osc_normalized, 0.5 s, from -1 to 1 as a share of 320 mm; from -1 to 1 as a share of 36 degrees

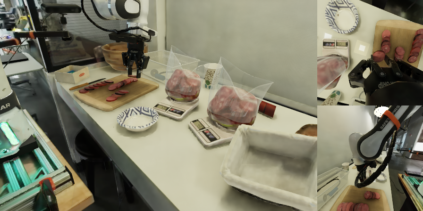R 509 56 111, -20 -3 -98, -22 98 1, 48. Camera 1 -667 416, 59 66 -47, 73 -68 -3

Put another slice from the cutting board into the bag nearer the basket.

[-0.002, 0.000, 0.001, 0.000, 0.000, 0.000, 0.83]
